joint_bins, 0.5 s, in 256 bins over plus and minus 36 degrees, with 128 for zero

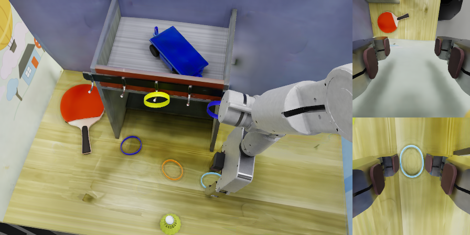R joints 14 114 95 76 -151 -23 91, 415 -111 25, 2 21 -98, 100 -8 0, 66. L joints 143 -53 4 62 -111 -120 -122, 427 433 514, -1 -3 -100, -100 0 1, 102. Camera 61 -51 1092, 45 7 -89, 15 -99 0

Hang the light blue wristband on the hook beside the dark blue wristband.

125 128 127 126 129 129 127 172 128 128 128 128 128 128 128 255
